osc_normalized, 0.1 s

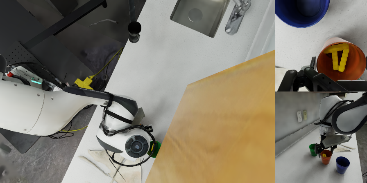R 561 249 62, 0 -1 -100, 45 89 0, 88. Camera 480 344 966, -5 5 -100, 74 68 0

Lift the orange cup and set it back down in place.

[0.000, 0.000, 0.000, 0.000, 0.000, 0.000, -1.00]
